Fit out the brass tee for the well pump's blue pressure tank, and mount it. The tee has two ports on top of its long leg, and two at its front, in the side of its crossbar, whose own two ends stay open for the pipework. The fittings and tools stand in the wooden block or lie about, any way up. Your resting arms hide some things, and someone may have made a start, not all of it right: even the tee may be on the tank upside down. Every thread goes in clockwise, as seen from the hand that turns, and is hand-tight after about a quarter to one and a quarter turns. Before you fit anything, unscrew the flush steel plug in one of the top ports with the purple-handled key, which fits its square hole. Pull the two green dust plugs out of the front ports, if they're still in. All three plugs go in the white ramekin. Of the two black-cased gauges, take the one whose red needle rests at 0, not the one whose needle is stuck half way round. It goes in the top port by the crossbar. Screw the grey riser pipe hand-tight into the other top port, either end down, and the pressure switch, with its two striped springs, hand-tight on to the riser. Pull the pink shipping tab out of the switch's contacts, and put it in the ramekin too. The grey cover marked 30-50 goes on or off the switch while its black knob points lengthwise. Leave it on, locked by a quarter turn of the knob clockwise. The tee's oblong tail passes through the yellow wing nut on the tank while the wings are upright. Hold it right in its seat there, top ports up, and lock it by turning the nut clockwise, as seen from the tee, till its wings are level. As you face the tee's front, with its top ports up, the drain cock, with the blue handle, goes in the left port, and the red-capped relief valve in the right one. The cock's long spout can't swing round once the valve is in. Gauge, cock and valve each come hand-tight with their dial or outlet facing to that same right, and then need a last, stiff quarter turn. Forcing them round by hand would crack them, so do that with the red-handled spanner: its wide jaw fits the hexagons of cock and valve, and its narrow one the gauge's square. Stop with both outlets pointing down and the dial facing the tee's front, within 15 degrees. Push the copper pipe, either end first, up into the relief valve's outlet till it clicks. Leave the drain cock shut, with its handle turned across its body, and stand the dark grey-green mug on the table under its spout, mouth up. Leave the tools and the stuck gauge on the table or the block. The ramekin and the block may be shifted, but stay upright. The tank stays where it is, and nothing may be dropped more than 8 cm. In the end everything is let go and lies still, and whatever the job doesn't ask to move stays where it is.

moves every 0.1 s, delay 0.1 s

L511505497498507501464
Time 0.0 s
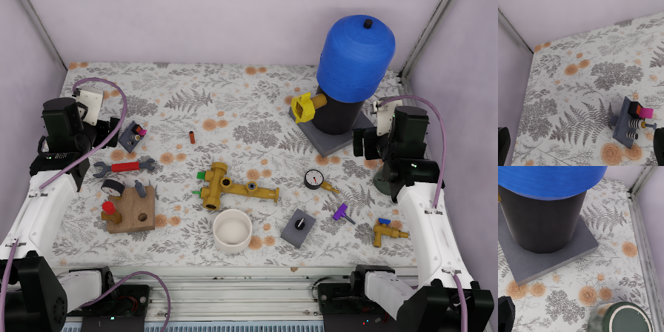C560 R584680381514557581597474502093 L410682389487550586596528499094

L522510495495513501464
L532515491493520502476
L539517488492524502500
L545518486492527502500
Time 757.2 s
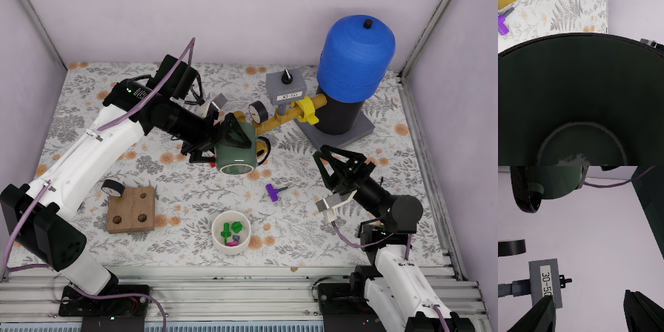C560 R540660354423471557517405474043 L495665355578562492561422491088

R498517496495496499500 L462479498503511498490
R498518498494497499500 L466478505507511496490
R499519500494498499500 L470478509510511495490
R499519500493498500500 L477479509510510494490
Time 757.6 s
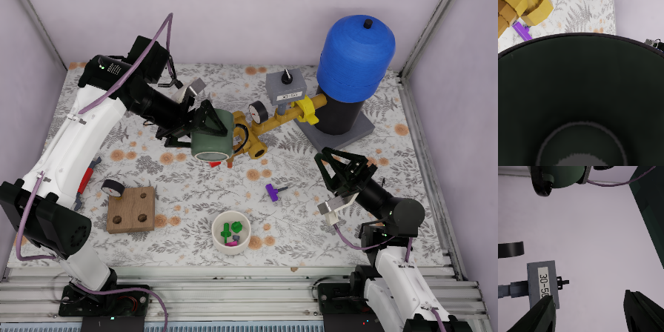C560 R541659352422470555517405473043 L484660360576565494563424481088

R499517501494498500500 L480481515514510493490
R500511501496499500500 L483482518517511493490
R500504500 L484482522520512493490
L485482526522512493490
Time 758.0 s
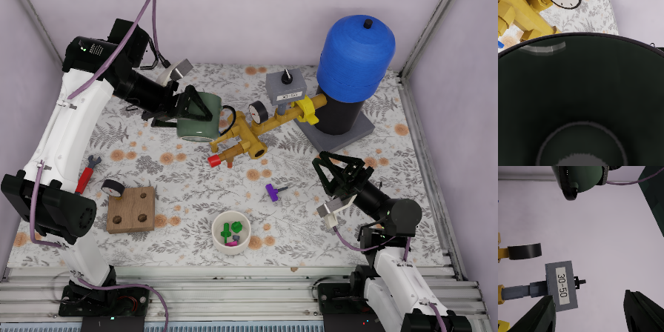C560 R540664353421474556517404479043 L477656369577564500560428464088

L485486526523512494490
L485487525523512495490
L485489526524513496490
L484489527525513497490
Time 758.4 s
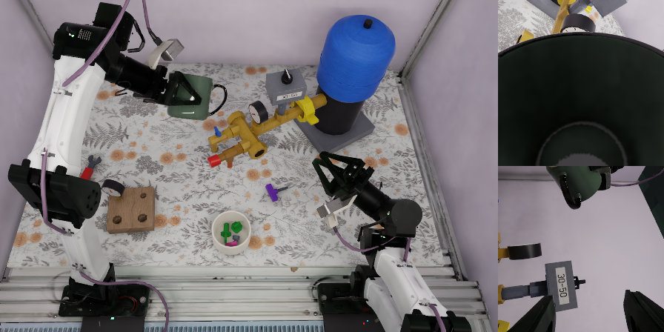C560 R540664352421474555517404479043 L471654381577563510556440444088

L483494527525514498490
L482498526525514499490
L480506524524516501490
L480513523524518501490
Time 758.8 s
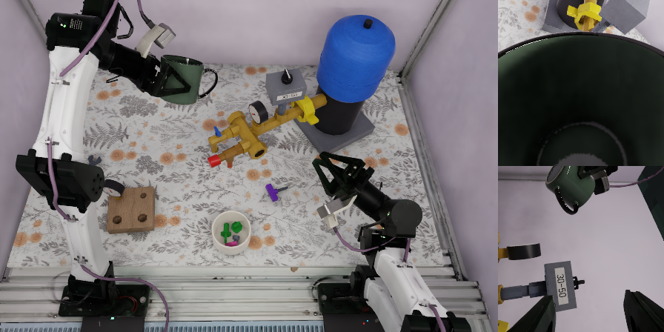C560 R540664352421474555517404478043 L465655392576562518552458426088

L486508514518515500490
L487515509515516499490
L487518507515518499490
L488517505514517498490
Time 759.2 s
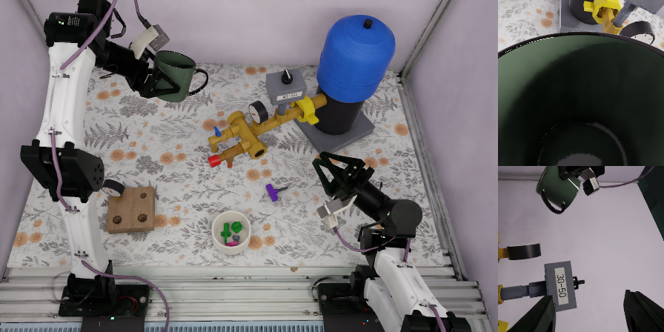C560 R540664352421474555517404478043 L460661400575563520544474414088

L487528504511518497490
L488535501508518495490
L490536498506519494490
L492538494505518491490
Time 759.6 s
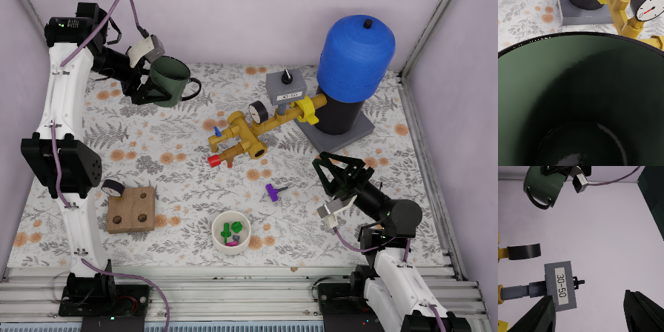C560 R540664352421474555517404478043 L455670403575564516531486406088

L494538491503518488490
L496536485501516487490
L499533484500514483490
L502533482498512481490
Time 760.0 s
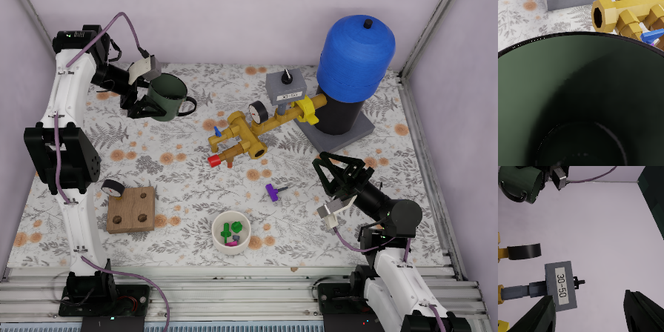C560 R540664352421474555517404478043 L452685403578562506516490402088

L504531481497510479490
L506531483496507479490
L507531483495505478490
L508527484495502478490
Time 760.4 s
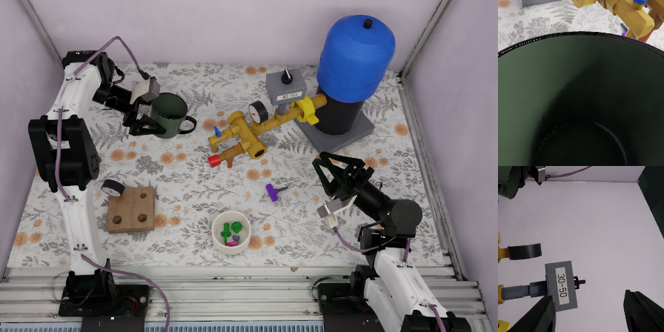C560 R540664352421474556517404479043 L452699399584554497504488401088

L510528486496500478490
L512526488497499479490
L512521491498498480490
L512516496501497482490
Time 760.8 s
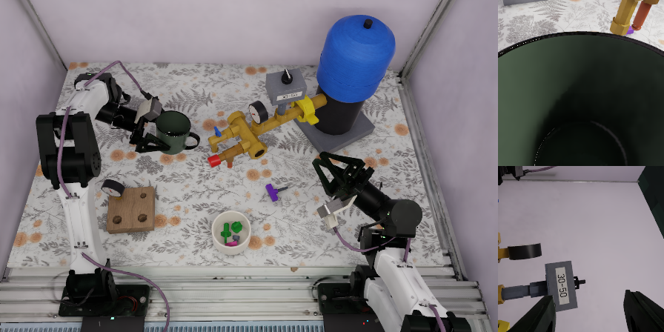C560 R540664352421474556517404479043 L454712395590544493498487401088

L512511497502497483490
L511506498503496485490
L510502499502496486490
L509500498500497487490
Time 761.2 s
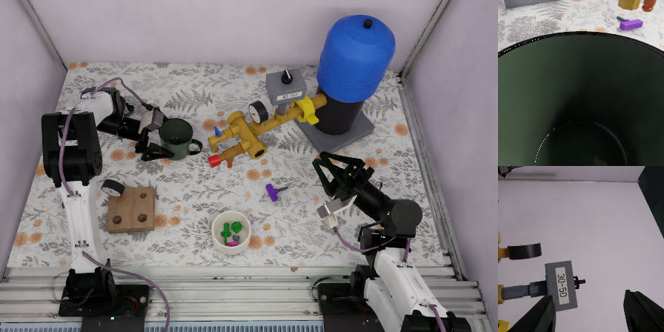C560 R540664352421474556517404479043 L455720396592538496498495400088

L509496497499497487490
L510495496497497487490
L511497493496498487490
L511497492495498488490
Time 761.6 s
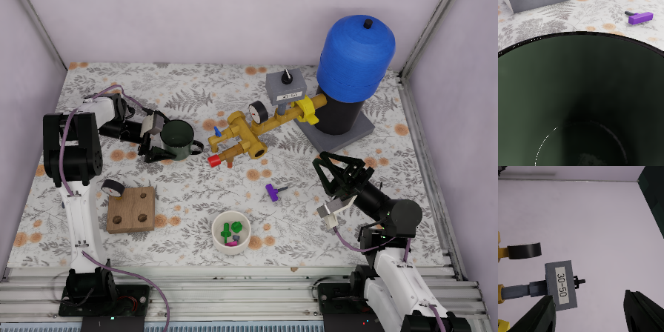C560 R540664352421474556517404479043 L456723397593536500499503400088

L511496492495498488490
L509494491493498488490
L507491491492498489490
L506488492491498489490
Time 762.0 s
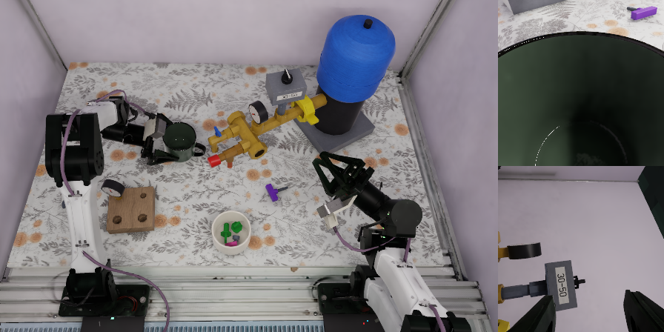C560 R540664352421474556517404479043 L457726397594535501499507400088

L506488491490498489490
L506488490490498489490
L506488490490498489490
L506489490490498490490
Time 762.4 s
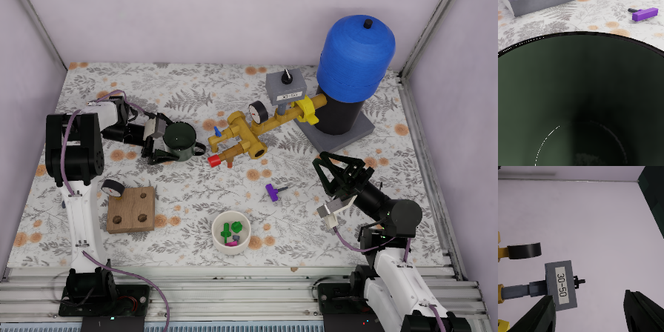C560 R540664352421474556517404478043 L457725398594534502499507400088

L505491491491499492490
L504492493492499494490
L502494495495499496490
L501496498498500498490
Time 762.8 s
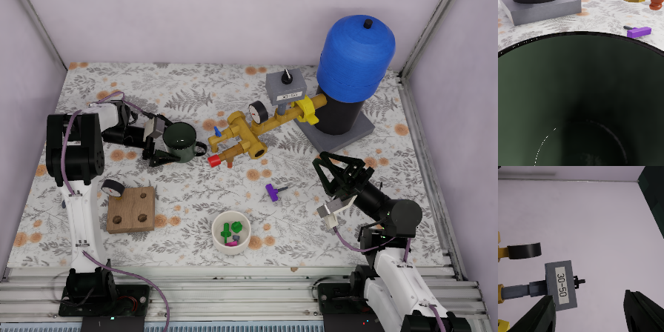C560 R540664352421474556517404478043 L458723396596527501501500400088

L500498499
hold
hold
L499500502
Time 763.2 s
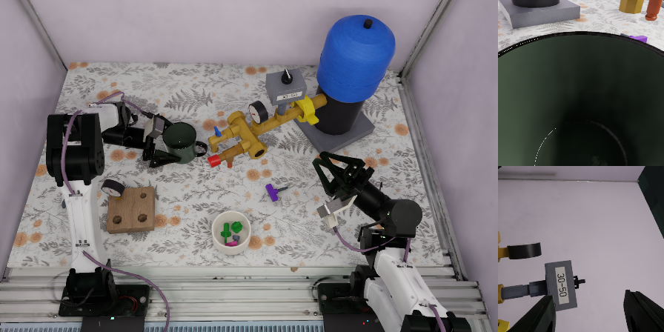C560 R540664352421474556517404478043 L459723395597525500501497400088

L499500502
L499500502
L499500502
L499500502
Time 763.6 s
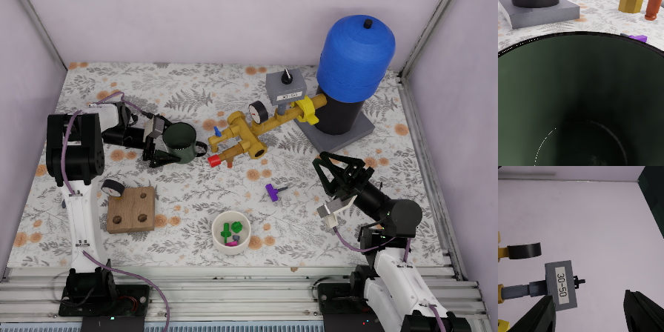C560 R540664352421474556517404478043 L459723395597525500501497400088

L499500502
L499500502
L500501504502499501490
L501503506
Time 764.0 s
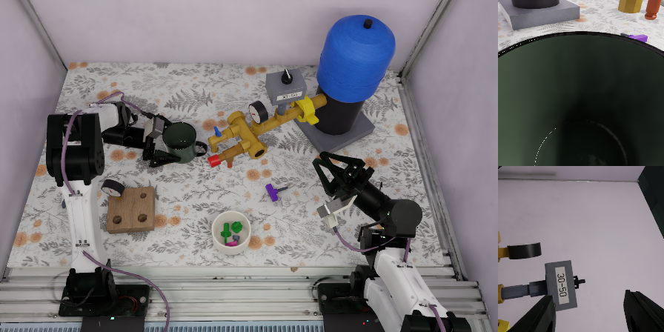C560 R540664352421474556517404478043 L459723395597525500501499400088

L502505505
L503506503501498501490
L504507500
L506508498
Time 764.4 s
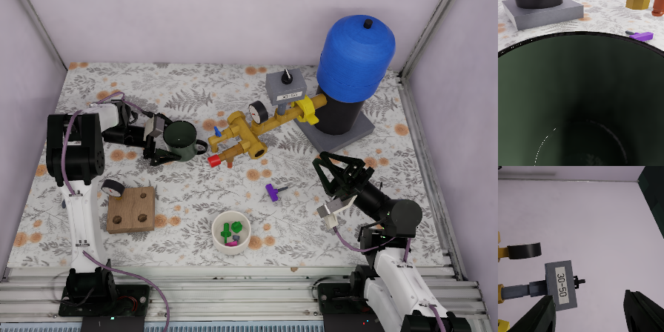C560 R540664352421474556517404478043 L459723397597525502502501400088

L507504497
L507500497
L508497497
L508495496
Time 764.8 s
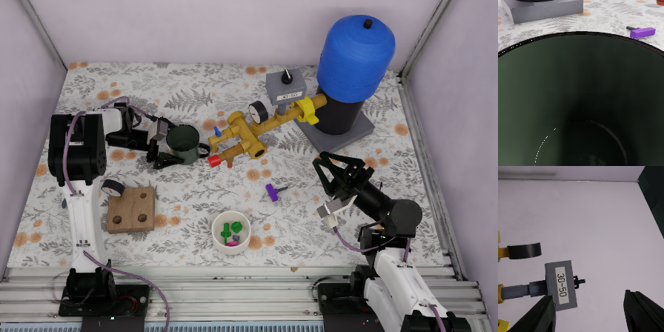C560 R540664352421474556517404478043 L461727396597526502502499400088

L509492497
L509490497
L510490497
L510490497
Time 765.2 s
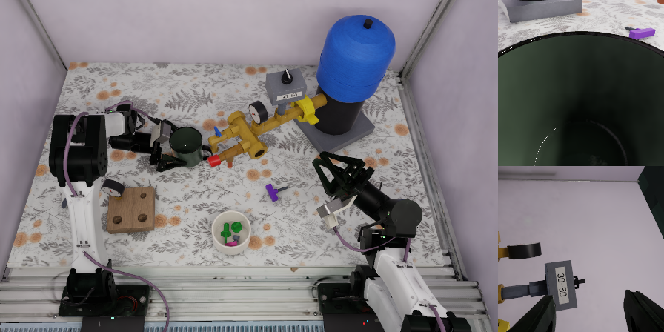C560 R540664352421474556517404478043 L463728395597525502502498400088

L509490497
L508490497503498501490
L508490497503498501490
L508490497503499501490
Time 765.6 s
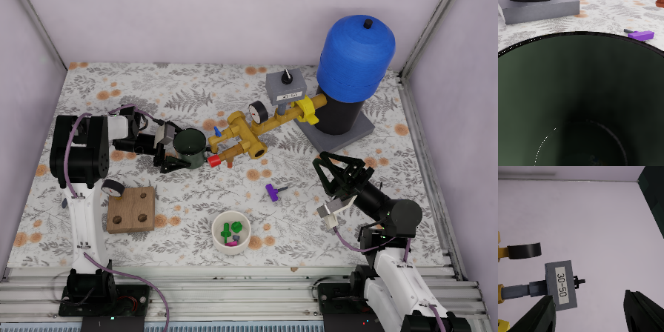C560 R540664352421474556517404478043 L465728393597525502502497400088

L509490499503499501490
L509490499504499501490
L509490498504499502490
L509490498503499502490
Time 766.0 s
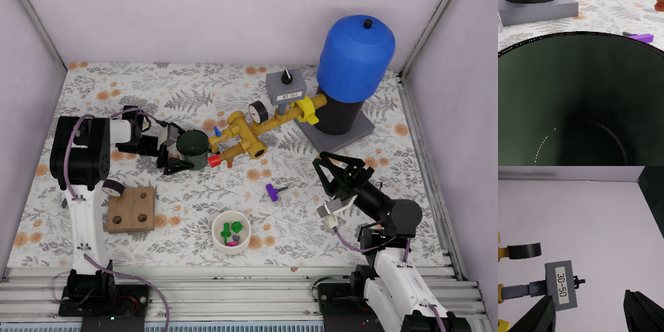C560 R540664352421474556517404478043 L468728392597524502502497400088

L509490499504499502490
L508490499504499502490
L508490499505498502490
L508491499505498502490
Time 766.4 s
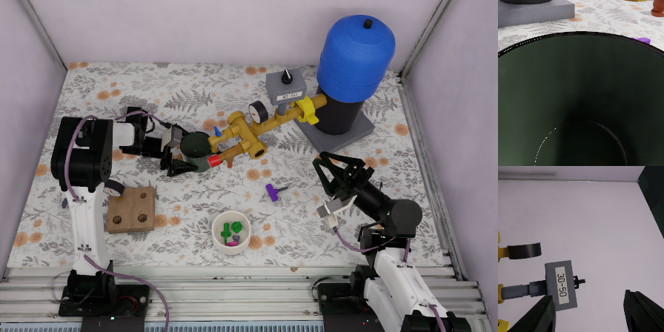C560 R540664352421474556517404478043 L471728391597524501502495400088

L509490500505498502490
L509490501505498502490
L509491501506498503490
L508491501506498503490
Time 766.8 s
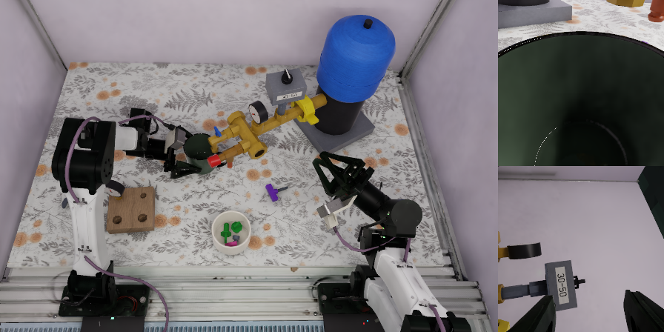C560 R540664352421474556517404478043 L473727389597523500502494400088

L508491501506498503490
L508491502506497503490
L509491501506497503490
L509491501506497503490
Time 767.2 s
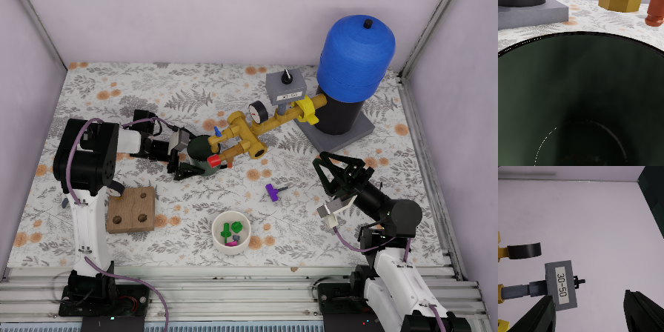C560 R540664352421474556517404478043 L476727388597523500501494400088

L510491502506497503490
L509491502507497503490
L509492502507497503490
L508492501507497503490
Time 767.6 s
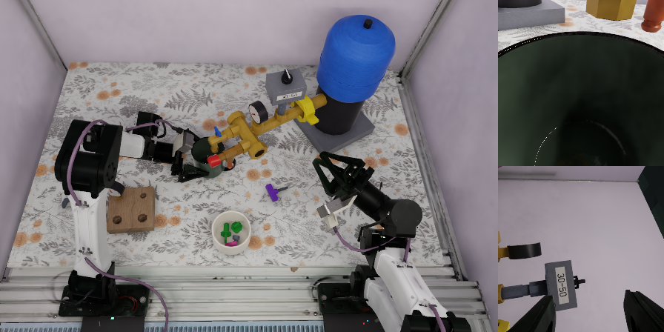C560 R540664352421474556517404478043 L479727386597523499501494400088

L506492503506497503490
L505494503506497503490
L504496503506497503490
L502498503506496503490
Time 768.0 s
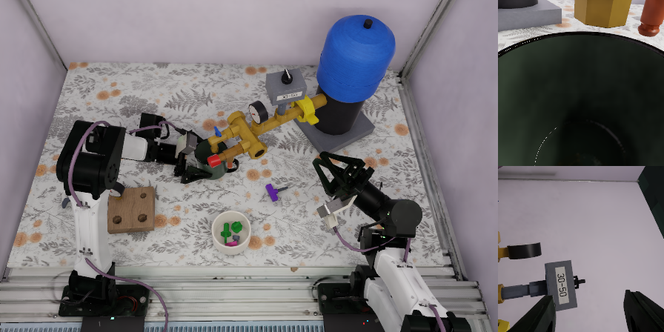C560 R540664352421474556517404478043 L481727385597523498500494400088

L501500503506496503490
L500501503505496503490
L500502503504496503490
L500502503503497504490
